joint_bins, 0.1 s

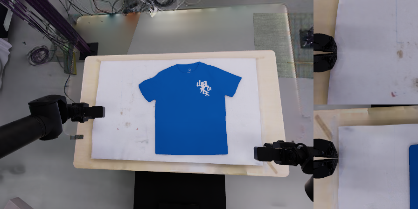R joints 4 -63 36 -105 21 27 51, 272 -378 20, 5 5 -100, 100 -1 5, 0. L joints 97 131 39 -72 33 12 -22, 430 419 20, 13 0 -99, -99 -1 -13, 0. Camera 297 -3 881, 20 12 -97, 2 -99 -12

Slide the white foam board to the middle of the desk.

129 126 127 130 126 125 127 0 128 127 127 131 127 125 127 1
